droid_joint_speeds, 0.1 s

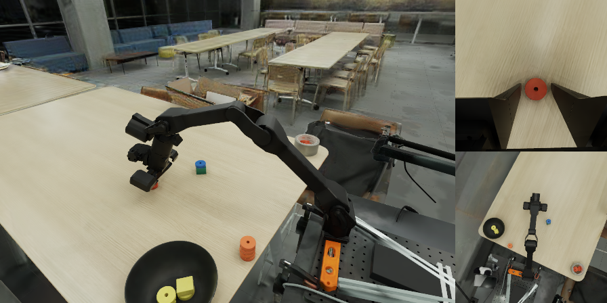R joints 0 138 122 -52 0 0, 560 -1 16, 38 0 -92, 0 -100 0, 50. Camera 159 538 515, 23 -82 -52, -96 -27 0

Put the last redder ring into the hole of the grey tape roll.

[0.00, -0.04, -0.08, 0.05, -0.01, 0.00, 0.91]
